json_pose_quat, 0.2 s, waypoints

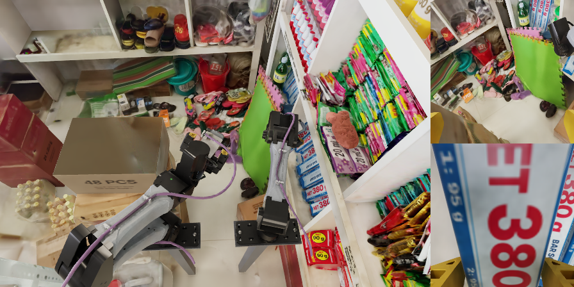R 490 -419 -187, 18 -89 -41, -98 -18 -4, 57. L 251 19 149, 85 -30 -44, -44 -85 -28, 92. Camera -195 9 870, 53 -1 -85, -4 -100 -1
{"right": {"position": [0.490, -0.419, -0.187], "rotation": [0.333, 0.641, -0.545, 0.426], "gripper": 0.057}, "left": {"position": [0.251, 0.019, 0.149], "rotation": [0.006, 0.803, -0.271, 0.531], "gripper": 0.092}}

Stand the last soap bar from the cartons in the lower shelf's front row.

{"right": {"position": [0.486, -0.452, -0.180], "rotation": [0.366, 0.602, -0.554, 0.443], "gripper": 0.016}, "left": {"gripper": 0.093}}
